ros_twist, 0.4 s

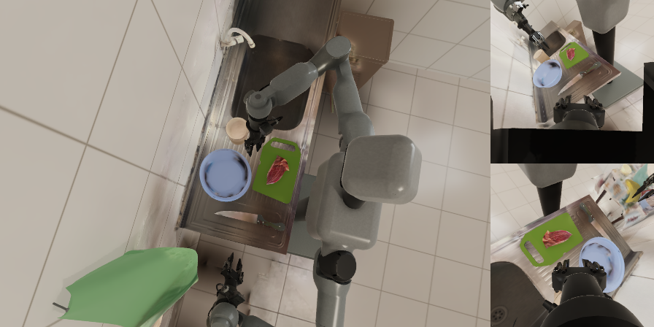R 356 -151 283, -6 36 -93, 59 76 25, 44. L 319 310 291, 3 -64 -77, -81 44 -40, 43. Camera 315 160 1578, 5 -19 -98, -97 -25 0

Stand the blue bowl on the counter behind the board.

right_twist: {linear: {x: -0.035, y: -0.064, z: 0.057}, angular: {x: 0.00, y: 0.00, z: -0.01}}
right_gripper: {position: 0.045}
left_twist: {linear: {x: 0.000, y: 0.000, z: 0.000}, angular: {x: 0.00, y: 0.00, z: 0.00}}
left_gripper: {position: 0.043}
